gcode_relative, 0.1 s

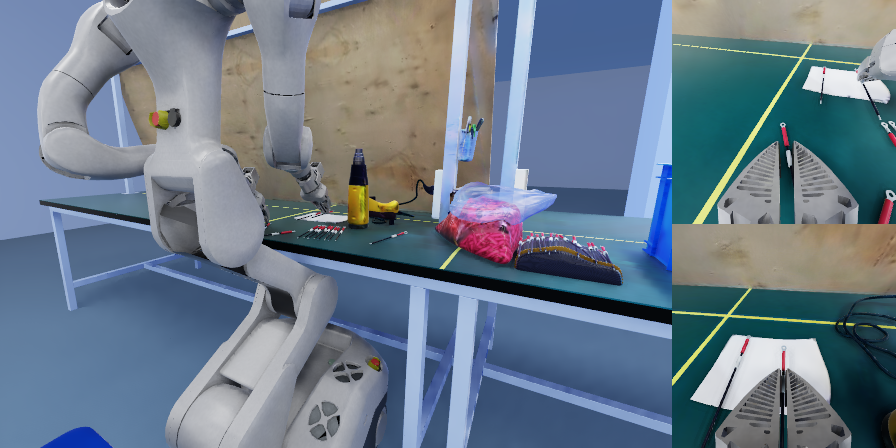R 654 100 44, 75 10 -65, 13 -99 -1, 6. L 415 223 30, 72 26 -64, 34 -94 0, 19. Camera -435 -601 253, 84 50 -20, 51 -86 0

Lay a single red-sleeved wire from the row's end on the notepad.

T1 G91 G1 X6.2 Y0.8 Z-1.6 A-0.2 B-0.1 C-0.1 S0.0
T2 G91 G1 X0.0 Y0.0 Z0.0 A0.0 B0.0 C0.0 S20.0
